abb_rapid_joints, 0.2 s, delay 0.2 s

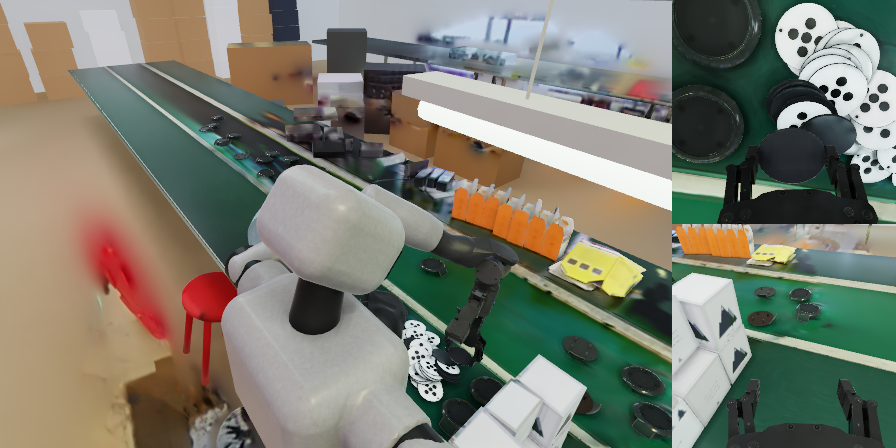R joints -41 18 71 -119 32 28 71, 259 -443 225, 90 34 -28, 35 -94 -1, 72. L joints -102 -4 141 -52 -40 -41 -67, 447 19 57, -23 -2 -97, -21 98 3, 61. Camera -211 -349 868, 50 70 -52, 81 -58 0
T_ROB_R: MoveAbsJ [-40.6,17.7,71.5,-119.0,31.7,27.7,71.1], vmax, fine, tool0;
T_ROB_R: g_MoveTo 72.4;
T_ROB_L: MoveAbsJ [-101.8,-3.6,140.7,-51.5,-39.9,-41.3,-66.9], vmax, fine, tool0;
T_ROB_L: g_MoveTo 61.2;

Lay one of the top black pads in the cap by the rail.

T_ROB_L: MoveAbsJ [-103.9,-6.1,135.3,-59.2,-28.0,-32.1,-57.2], vmax, fine, tool0;
T_ROB_L: g_MoveTo 55.0;
